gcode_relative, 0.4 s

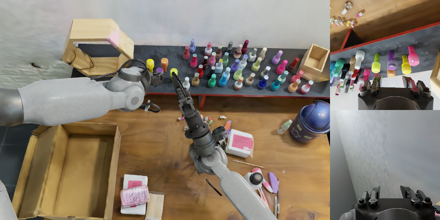R 535 -30 426, 59 43 68, 75 0 -66, 49. L 651 37 282, 67 -22 -71, 32 95 1, 50. Camera 109 -12 1076, 44 1 -90, 2 -100 0

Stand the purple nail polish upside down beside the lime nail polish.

M2
